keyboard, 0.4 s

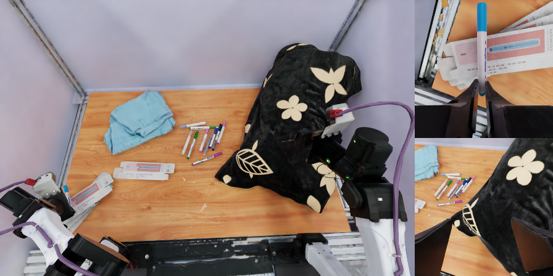R 266 569 314, -34 39 86, 94 13 31, 88. L -470 823 168, -23 87 43, 88 0 48, 12. Camera 902, 1 87 49, 100 -1 0

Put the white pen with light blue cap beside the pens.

L> r1 x9
